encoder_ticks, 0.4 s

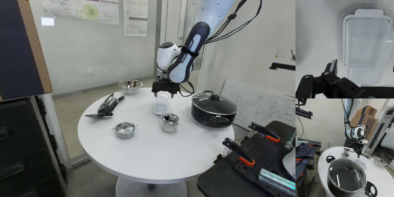R joints 8 42 -8 -110 -31 162 76, 659 0 107, 23 -22 -95, 69 73 -1, 86. Camera 38 551 499, 74 -51 -44, -56 -83 2
2145,2522,1958,791,1696,3897,2912,86

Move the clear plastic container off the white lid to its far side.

2161,2536,1939,807,1686,3905,2934,86
